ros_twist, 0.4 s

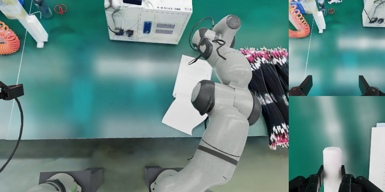R 790 -532 77, 28 -8 -96, -92 26 -29, 35. L 352 307 501, 50 0 -86, 0 -100 0, 88. Camera 163 -54 1047, 28 -9 -96, -2 -100 8

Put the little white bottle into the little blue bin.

right_twist: {linear: {x: -0.007, y: 0.001, z: 0.042}, angular: {x: 0.01, y: 0.00, z: 0.00}}
right_gripper: {position: 0.000}
left_twist: {linear: {x: 0.000, y: 0.000, z: 0.000}, angular: {x: 0.00, y: 0.00, z: 0.00}}
left_gripper: {position: 0.088}
